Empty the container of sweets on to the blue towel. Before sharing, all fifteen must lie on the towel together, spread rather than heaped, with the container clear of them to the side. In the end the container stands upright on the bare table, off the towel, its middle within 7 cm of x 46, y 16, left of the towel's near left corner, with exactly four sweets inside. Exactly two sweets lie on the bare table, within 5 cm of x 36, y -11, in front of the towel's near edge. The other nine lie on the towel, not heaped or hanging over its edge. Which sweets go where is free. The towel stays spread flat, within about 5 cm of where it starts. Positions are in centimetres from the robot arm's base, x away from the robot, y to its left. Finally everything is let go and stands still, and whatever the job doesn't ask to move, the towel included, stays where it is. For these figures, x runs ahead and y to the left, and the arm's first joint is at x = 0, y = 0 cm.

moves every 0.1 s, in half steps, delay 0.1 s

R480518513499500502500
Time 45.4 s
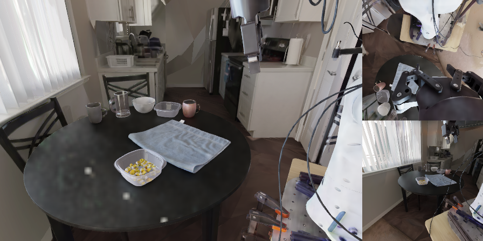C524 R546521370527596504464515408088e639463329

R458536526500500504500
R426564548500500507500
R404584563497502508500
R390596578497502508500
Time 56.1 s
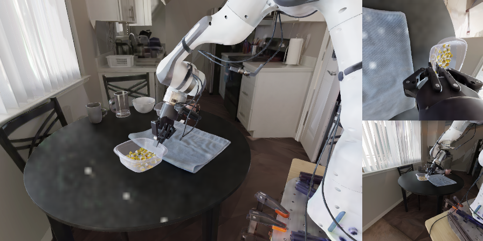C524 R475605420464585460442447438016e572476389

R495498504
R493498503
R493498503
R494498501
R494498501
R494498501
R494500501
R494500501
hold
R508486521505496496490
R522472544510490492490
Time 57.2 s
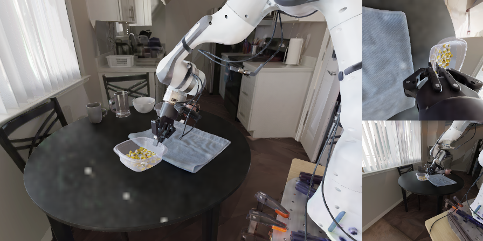C524 R475604420464585461442447438016e572475389

R539450578516482486490
R556430600519476484490
R564420617524472480490
R567418624527468479490
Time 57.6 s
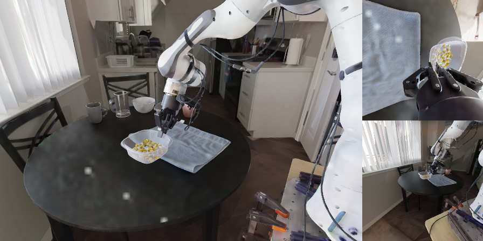C524 R480598432473590467445457428016e573474388

R568426627531466477490
R566436628533462478490
R566448625535460477490
R567458624536456480490
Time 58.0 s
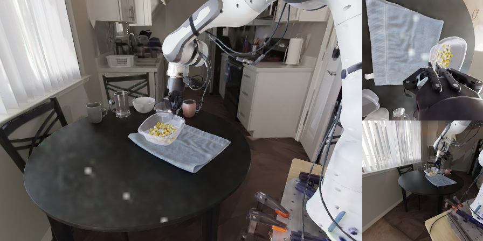C524 R489587451486597479452475416016e576473388

R567470619538454481490
R569478616539452482490
R564488601537454485490
R557496590535458489490
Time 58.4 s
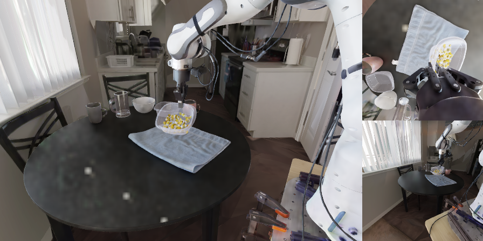C524 R500581470499600498468498405016e576473388

R537502554522468495490
R524506522511478497490
R512506500506486499490
R509504494503490499490
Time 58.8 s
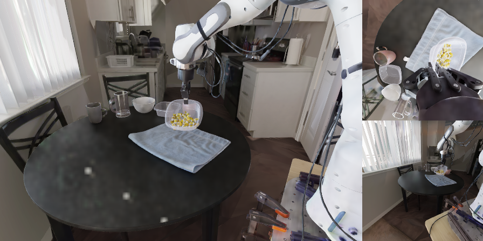C524 R506580482502599513481513403016e577472388

R507504493503490499490
R507502493501492498490
R505502496
hold
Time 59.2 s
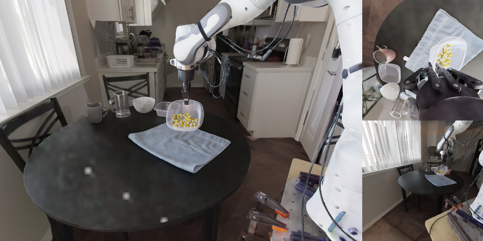C524 R507580481502599514485514402016e577472387

hold
hold
hold
hold
R497500489520498498490
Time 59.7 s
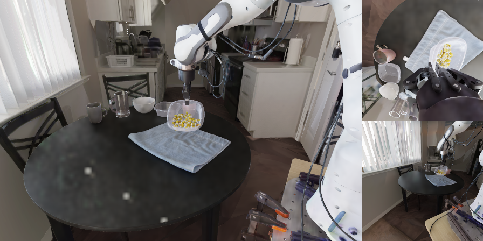C524 R507580481502599514486514402016e577471387

R499498476540494496490
R503498450555496494490
R505496423563500494490
R505488404566502496490
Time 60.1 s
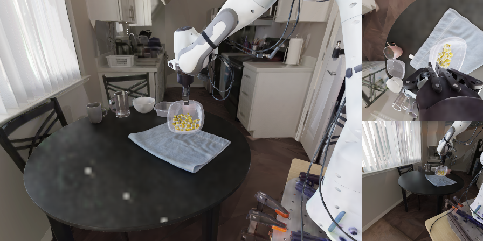C524 R506580481505594535492535407016e577469382

R507480398568504500490
R506474400566504501490
R503468408563504501490
R505466423558506501490
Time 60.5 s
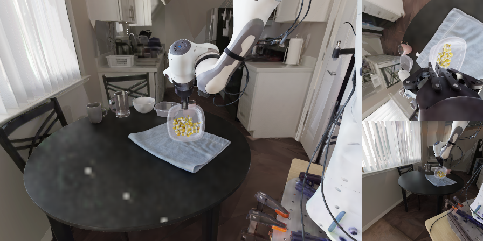C524 R506580468507579561496562421016e579464371

R505464439556508501490
R500466465548508502490
R498470485544506501490
R489474517538506503490
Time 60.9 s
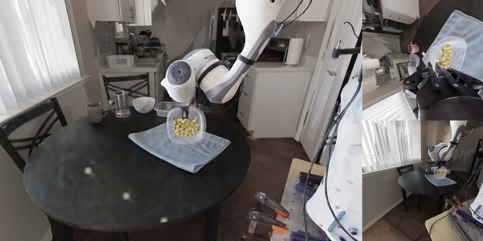C524 R505577455508558581497581442016e579462364

R484478544534506502490
R478486578527506502490
R468490605520506503490
R462492629517506503490
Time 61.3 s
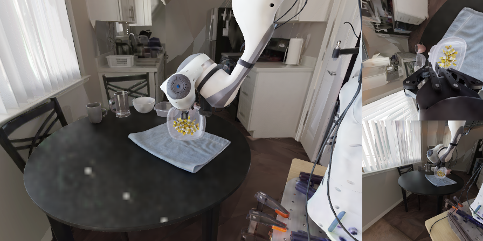C524 R505575459508547588498588453016e577463364

R459496642515504502490
R456502647512502503490
R454506646511502502490
R455508641513502501490
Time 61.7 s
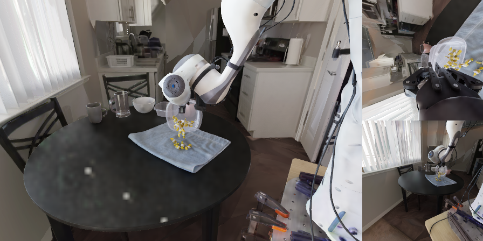C524 R503573476510542590497591458016e570467369

R455508637514504500490
R463510616517506499490
R471512600520508498490
R498512548523512498490
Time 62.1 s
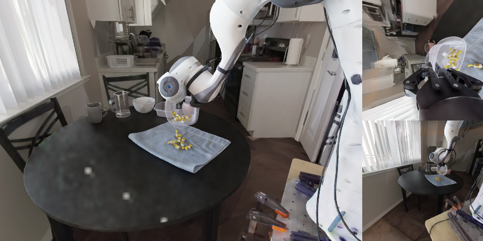C524 R500574492512537592496593463016e563474375

R525508506530518497490
R552506454530520497490
R569502416530522497490
R583500389529522499490
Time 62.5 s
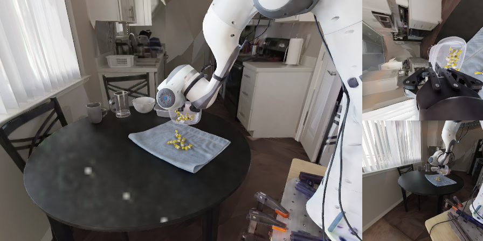C524 R505576492520527594497596473016e559477375

R596494376526522500490
R598492375525522501490
R595488380523524500490
R572488394524522499490
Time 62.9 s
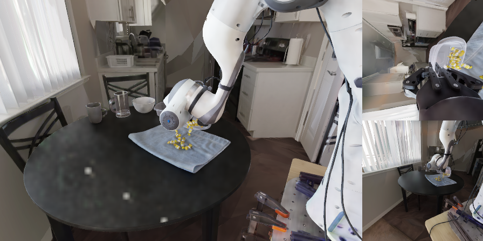C524 R515578477528516595498599484016e558476369

R551488407528520496490
R528490440522514499490
R514492466516508501490
R506496490511506502490
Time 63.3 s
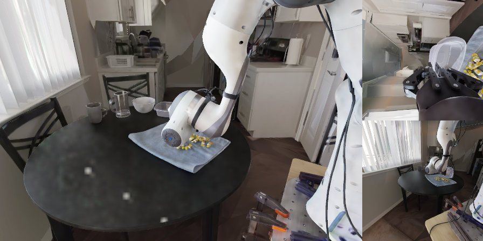C524 R525578462536505593501600494016e557475364

R506496499508506503490
R504496500507506504490
R503496499507506504490
R500498500505506503490
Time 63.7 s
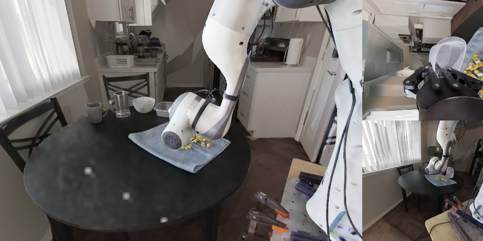C524 R525577461537503593501600496016e557475363

hold
R496504502
R495504504
R498502503
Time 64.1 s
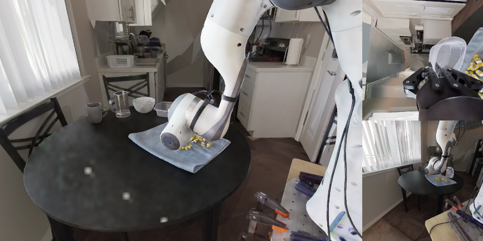C524 R526577461539502592500600498016e556476363

hold
hold
hold
hold
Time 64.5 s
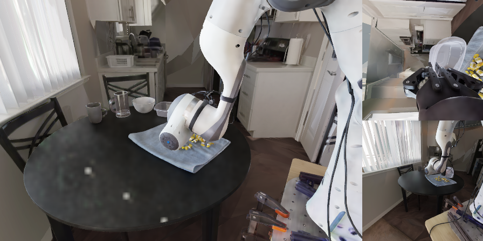C524 R525577462539502592499600499016e555476364

R492482486481500507490
R486464473462502516490
R479454461442502525490
R475444456429500531490
R480450452423498533490
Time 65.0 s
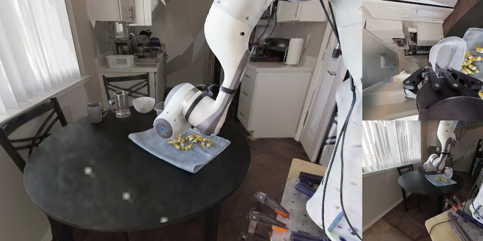C524 R522576458542518589491598484016e562471363

R488464448422496534490
R491486443422494534490
R489504439425492534490
R485522437427492535490
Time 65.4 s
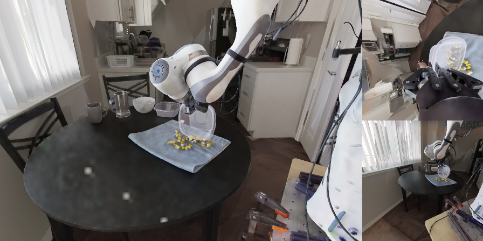C524 R519571452537557573473582450016e580461362

R483534436428492536490
R481536432428494536490
R479532431430494537490
R475534426432494538490
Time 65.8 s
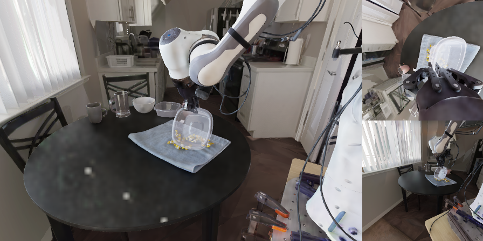C524 R516576442526586545459551424016e587459361

R473536422435494540490
R470546416435494540490
R469554410437496541490
R464568402440496540490
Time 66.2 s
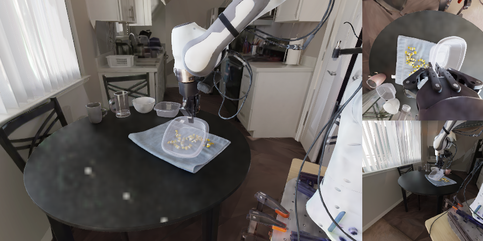C524 R511581431511599513453517414016e589458362

R460582402440498540490
R457596398444498538490
R454604396446500537490
R459606406455500531490
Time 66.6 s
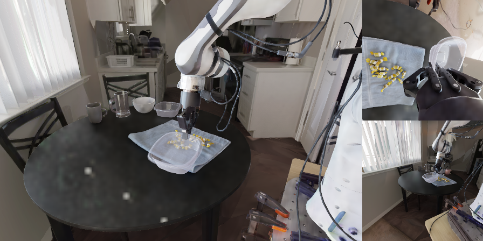C524 R503593411487595473452470417016e584460365

R466604418461498525490
R481598451476498516490
R489590479486496510490
R493574503496496507490
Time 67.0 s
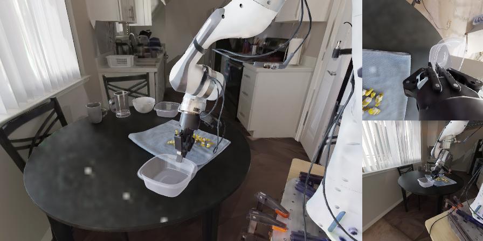C524 R498607397476586455456449426016e575465370

R496560514
R498540518505498503490
R500524519508498503490
R500512519508498503490
